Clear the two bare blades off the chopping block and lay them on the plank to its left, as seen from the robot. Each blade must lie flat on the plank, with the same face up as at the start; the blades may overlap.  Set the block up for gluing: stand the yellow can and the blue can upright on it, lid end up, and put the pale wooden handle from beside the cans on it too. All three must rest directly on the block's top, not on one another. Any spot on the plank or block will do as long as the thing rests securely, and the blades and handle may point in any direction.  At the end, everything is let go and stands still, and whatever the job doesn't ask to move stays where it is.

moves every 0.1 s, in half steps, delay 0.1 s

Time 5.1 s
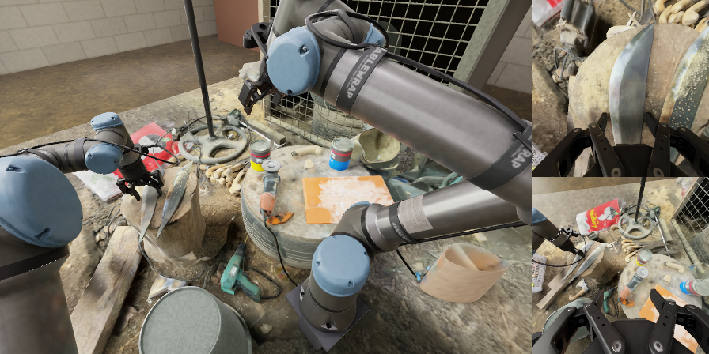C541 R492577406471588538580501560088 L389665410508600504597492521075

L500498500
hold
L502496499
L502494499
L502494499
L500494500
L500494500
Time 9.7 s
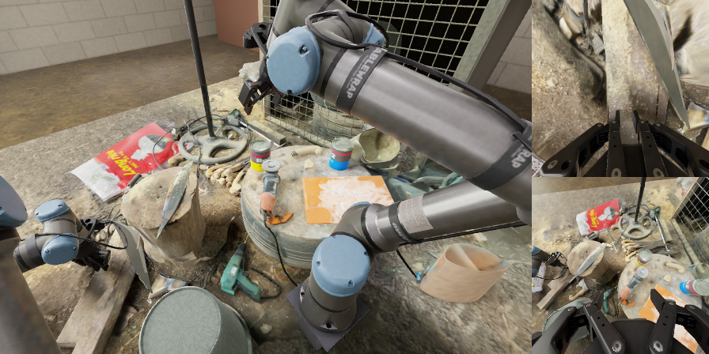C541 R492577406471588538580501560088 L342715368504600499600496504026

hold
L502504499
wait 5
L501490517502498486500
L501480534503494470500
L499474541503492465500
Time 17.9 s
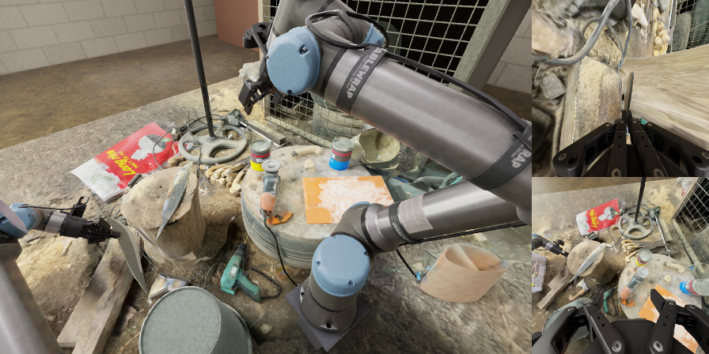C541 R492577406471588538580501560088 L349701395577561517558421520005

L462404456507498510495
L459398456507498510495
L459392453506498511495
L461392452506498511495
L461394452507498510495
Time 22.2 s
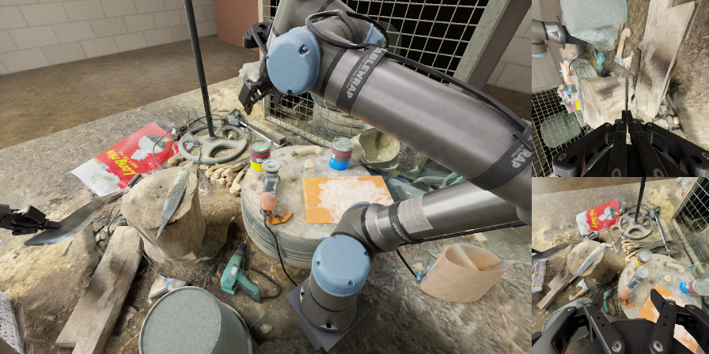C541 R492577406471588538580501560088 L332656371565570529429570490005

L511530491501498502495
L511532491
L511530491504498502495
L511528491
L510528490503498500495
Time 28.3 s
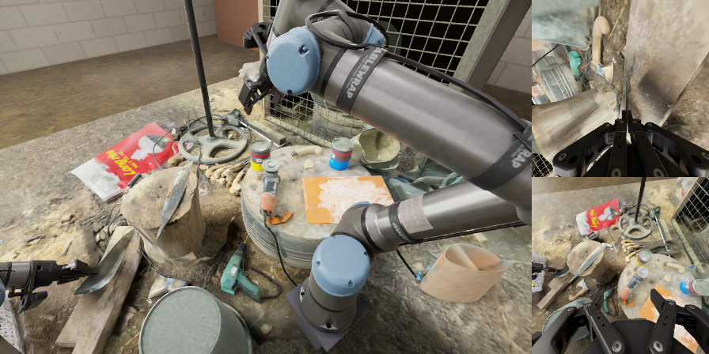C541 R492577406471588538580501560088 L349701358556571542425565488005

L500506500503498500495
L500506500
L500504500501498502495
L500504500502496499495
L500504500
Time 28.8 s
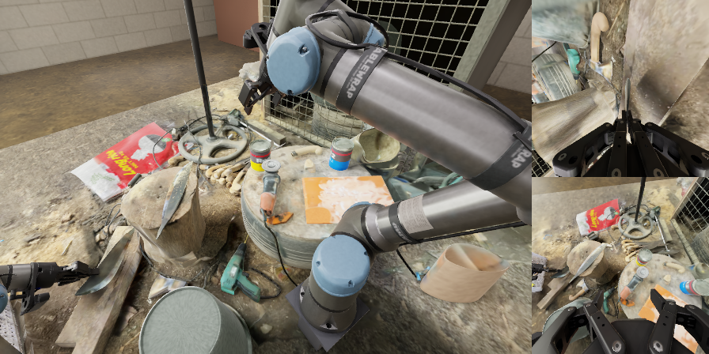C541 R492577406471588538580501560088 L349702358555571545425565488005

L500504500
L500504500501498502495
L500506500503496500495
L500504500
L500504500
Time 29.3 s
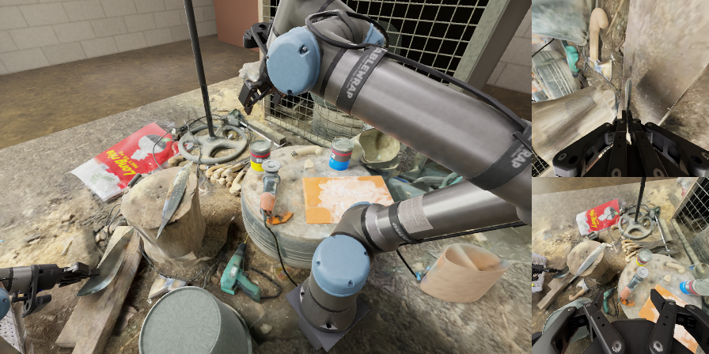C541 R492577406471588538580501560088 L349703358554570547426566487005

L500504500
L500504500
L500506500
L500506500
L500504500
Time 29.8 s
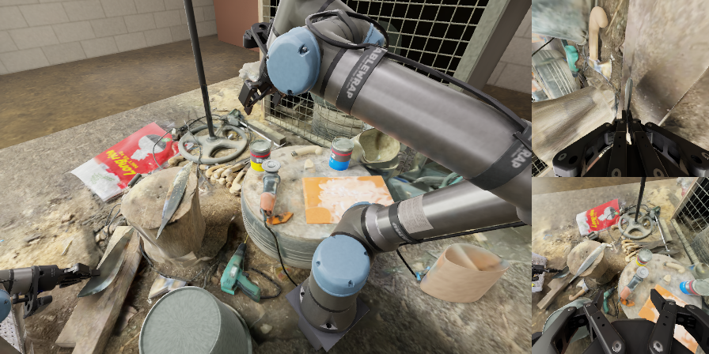C541 R492577406471588538580501560088 L349704358554570547426566487005

L498504501
L498504501
L498504501
L500504500
L500504500
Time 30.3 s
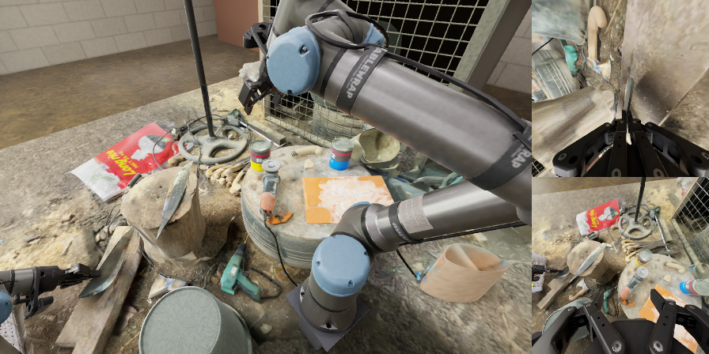C541 R492577406471588538580501560088 L349705358554570547426566487005

L500504500
L500504500
L500506500
L500506500
L500500500
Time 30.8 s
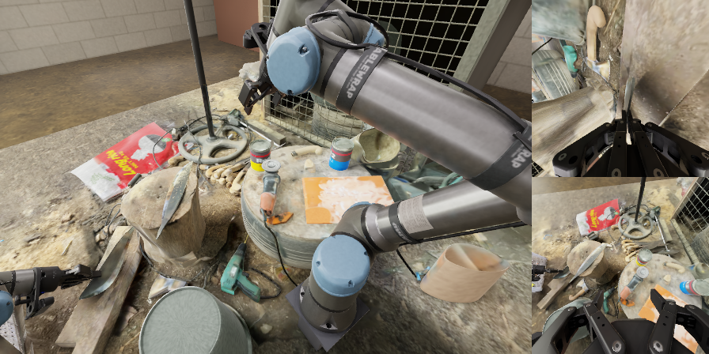C541 R492577406471588538580501560088 L349706358554570547426566487005

L500500500
hold
hold
L500498500500500500540
L500498500500500500540
L500498500500500500540
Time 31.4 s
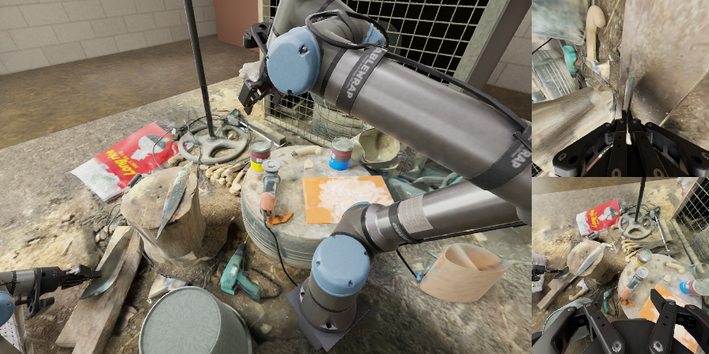C541 R492577406471588538580501560088 L349706358554570547426566487015

L500498500500500500540
L497498500500500500540
L497498500500500500536
L497502500500500500524
L497504500500500500511
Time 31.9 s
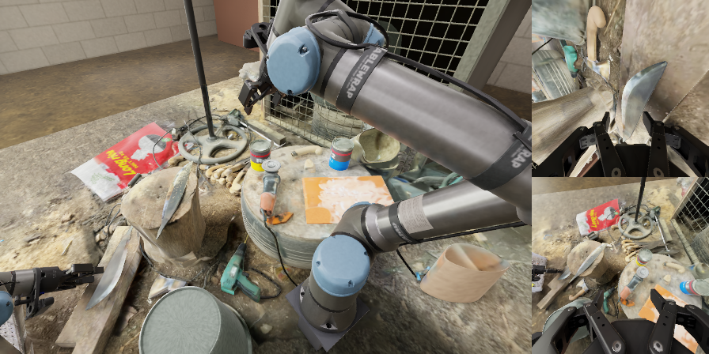C541 R492577406471588538580501560088 L349706358554570547426566487075

L497504500
L497506500
L497506500
L497506500
L497506500
L496506501
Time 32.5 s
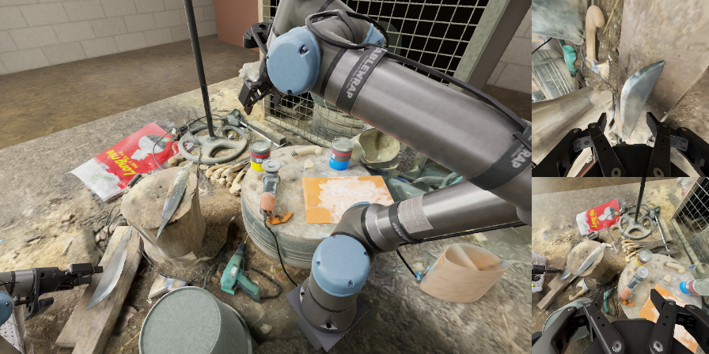C541 R492577406471588538580501560088 L348706358554570547426566487076

L497506500
L499504498
hold
hold
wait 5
L493478498
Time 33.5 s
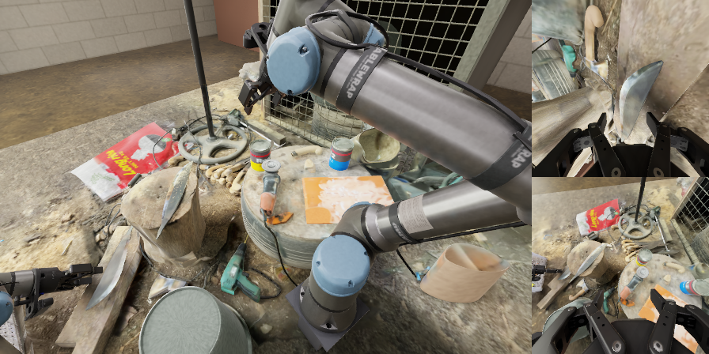C541 R492577406471588538580501560088 L348707358554570547426566487076

L486456495
L486416495491500512500
L490394497481502522500
L505374504473502528500
L514372509473502528500
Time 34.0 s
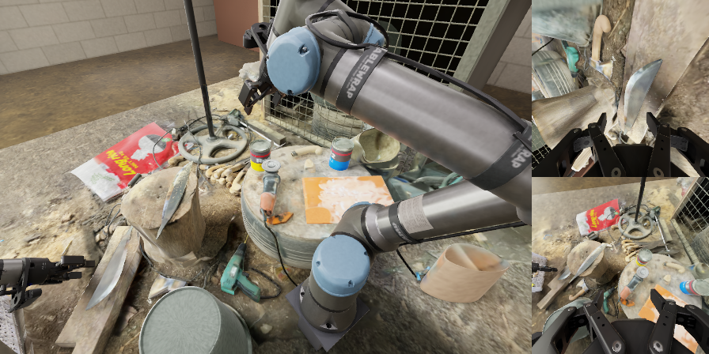C541 R492577406471588538580501560088 L346690356547579540420557481076

L525370519476502528500
L528370524476502528500
L537374532475502527500
L541374537473500528500
L550382545473500528500
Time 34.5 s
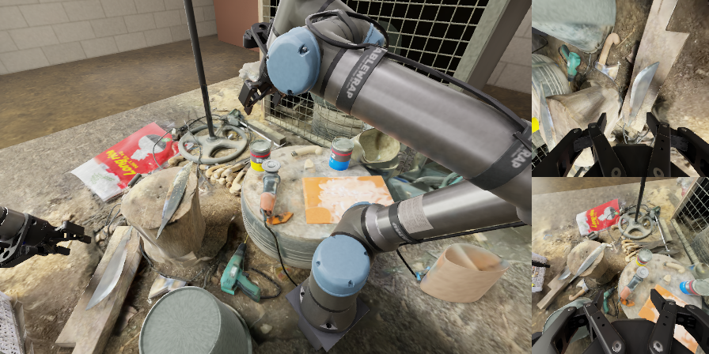C541 R492577406471588538580501560088 L352665361531592523411537474076

L554386547475500529500
L563400553476502528500
L568406556476502528500
L545442539478458514500
L522476519482414503500
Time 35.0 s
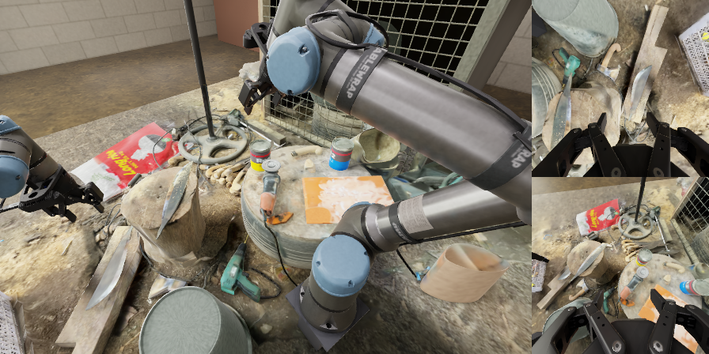C541 R492577406471588538580501560088 L366641373508600503406509466076

L500500500489380496500
L501498502490380497500
L501498502490380497500
L501498502490380497500
L501498502490380497500
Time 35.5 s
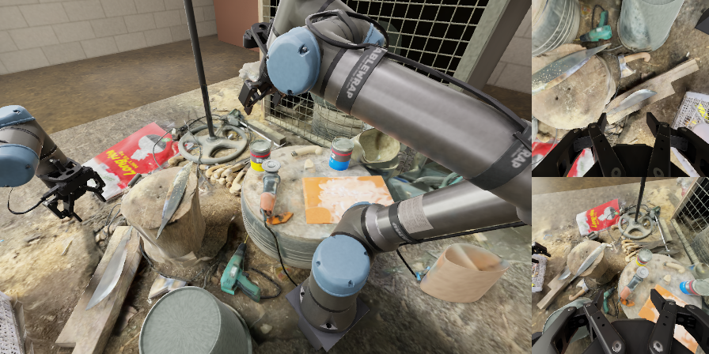C541 R492577406471588538580501560088 L366641373509600502474505404076

L501498502490380497500
L501498502490380497500
L501498502490380497500
L501498502490380497500
L501498502490380497500
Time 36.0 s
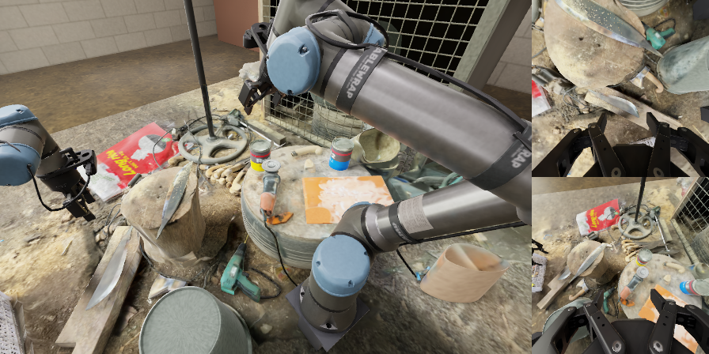C541 R492577406471588538580501560088 L366641373509600503563497422076

L501498502490380497500
L501498502489380496500
L501498502493422498500
L501498502497466500500
hold
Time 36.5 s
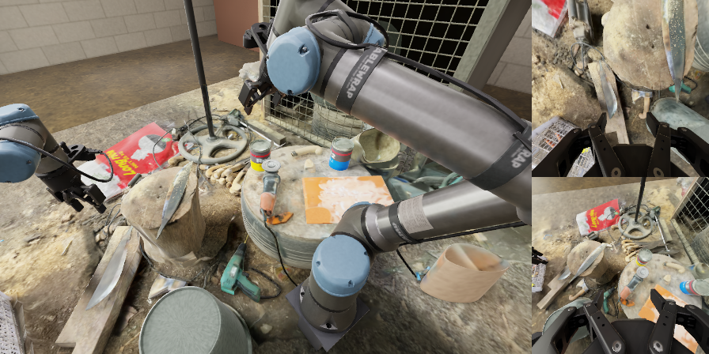C541 R492577406471588538580501560088 L366641373508600503598492484076

hold
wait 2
L514502522
L554518574500494500500
L614544639499486498500
L673572680499480498500
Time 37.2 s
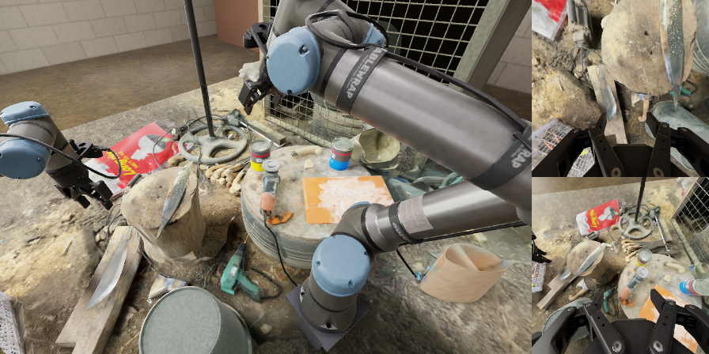C541 R492577406471588538580501560088 L375644384508600503599492487076

L709588680499480498500
L704590648499484498500
L650568594497488500500
L574534541
L520508510
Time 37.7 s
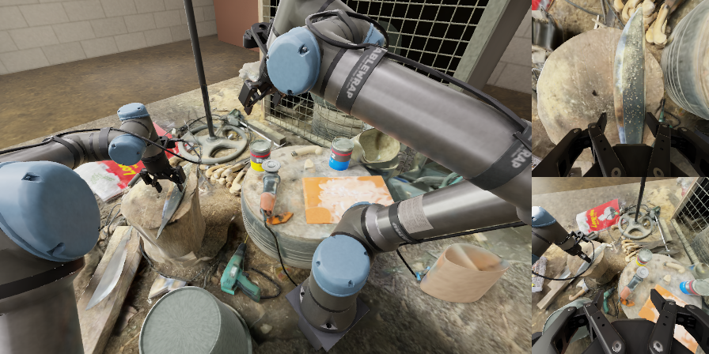C541 R492577406471588538580501560088 L410659412509600503600492498076

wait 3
L500502500
L499504498
L498506497
L498508497502498499500
L498506497
L499504496
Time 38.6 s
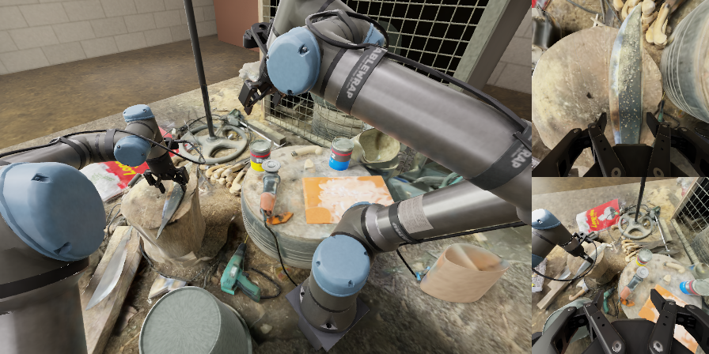C541 R492577406471588538580501560088 L412661412509600503600491499076

hold
L499500498
L498502501
hold
L500504500
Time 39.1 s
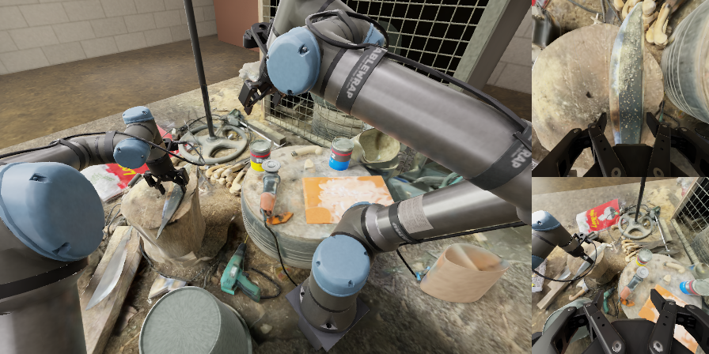C541 R492577406471588538580501560088 L411661412509600503600491499076

L499506498
L499506498
L499506498
L500508500
L500508500
L500508500
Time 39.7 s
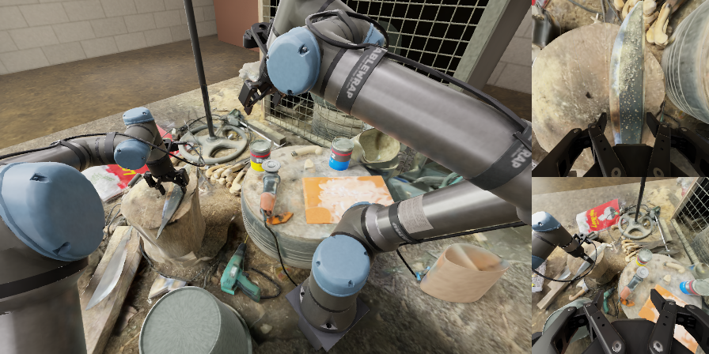C541 R492577406471588538580501560088 L411663412509600503600491499076

L500506497
L500506497
L500506497
L500500500
hold
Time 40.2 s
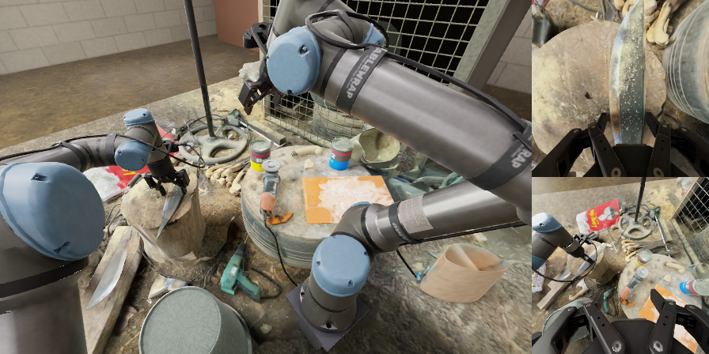C541 R492577406471588538580501560088 L411663412509600503600491499076

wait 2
L500496500
L500494500
L500494500
L500496500
L500496500
L500496500
L500496500500500500478
L500498500500500500478
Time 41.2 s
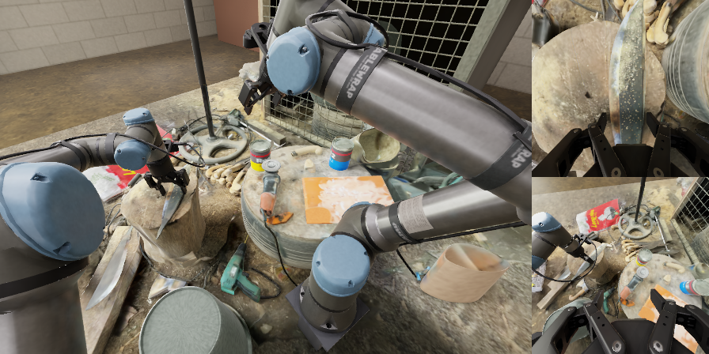C541 R492577406471588538580501560088 L411663412509600503600491499076

L500498500500500500478
L500500500500500500492
L500480500500500500492
L500460500500500500492
L486426475
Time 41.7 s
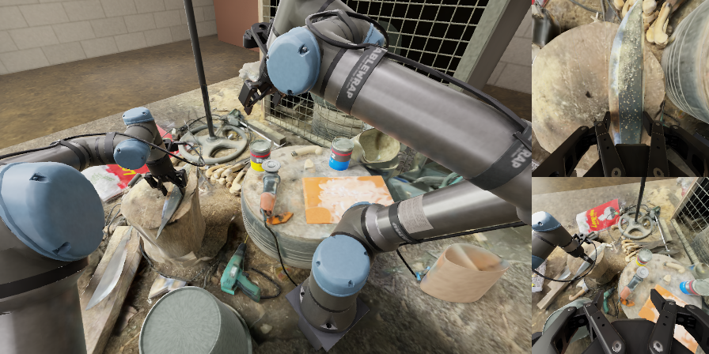C541 R492577406471588538580501560088 L411660412509600503600491499062

L471406449
L473430455
L487468480
hold
hold
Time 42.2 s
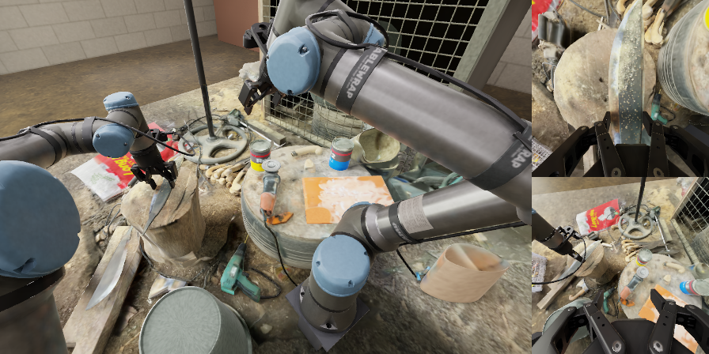C541 R492577406471588538580501560088 L408648405509600503600491499062

hold
L490500493
L464496470
L429492436500500503490
L396486401
L379490368500498503490
L373494340500498503490
L383502320498498504490
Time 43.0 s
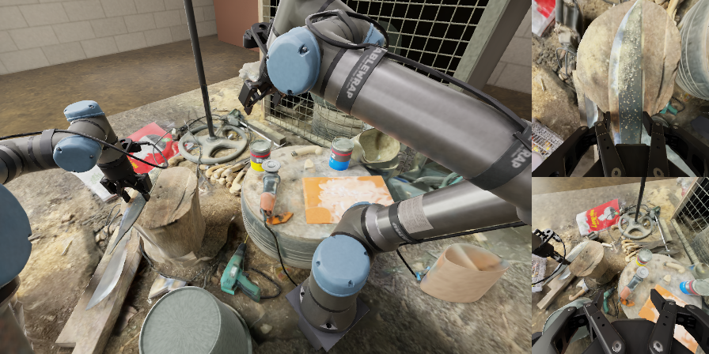C541 R492577406471588538580501560088 L386647382507600502600493500062

L398508311498498504490
L421516311
L443522324497498502490
L462524348
L478522383
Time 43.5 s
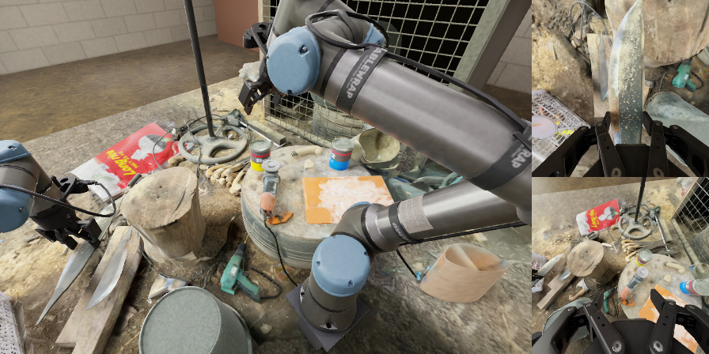C541 R492577406471588538580501560088 L370650345506600500600494501062

L488514426
L496506468
L497500492
hold
hold
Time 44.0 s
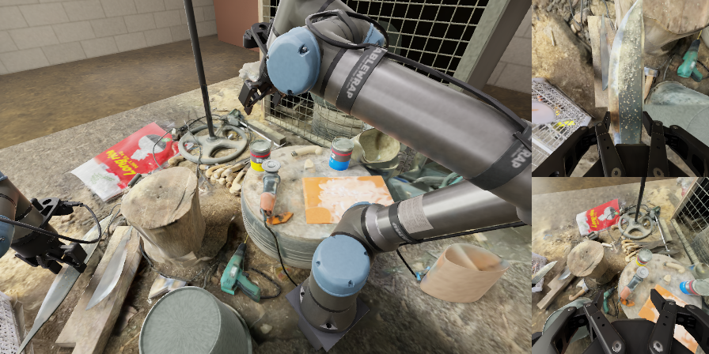C541 R492577406471588538580501560088 L368653332505600500600495501062

hold
L496510501
L486536501
L473576498
L464614492497498500490
L459640483
L463656471
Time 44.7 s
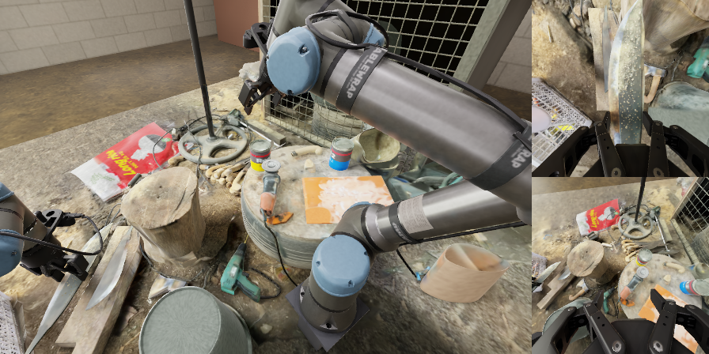C541 R492577406471588538580501560088 L362670332505600500600495502062

L468662459
L477658447
L487644440
L497624437
L506600442498500501490
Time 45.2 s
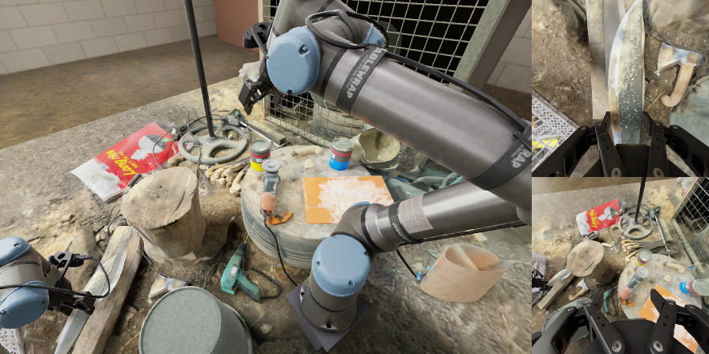C541 R492577406471588538580501560088 L357703320505600500600495502062

L509574453
L507546470
L503522485
L501506494
hold
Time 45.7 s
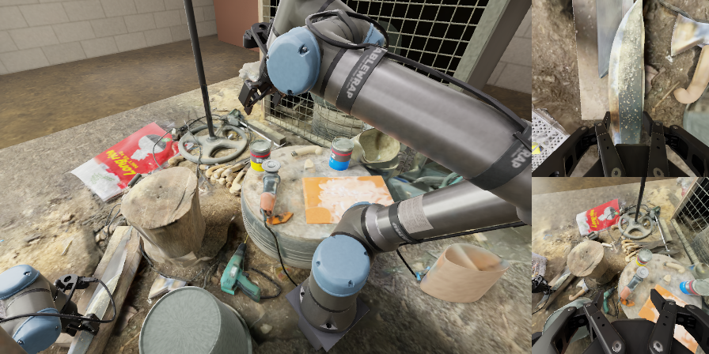C541 R492577406471588538580501560088 L358713314504600499600496502062

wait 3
L503512498
L503524498
L503520500499500498514
L503510500499500498512
L500498503500500500512
L500498500500498500505
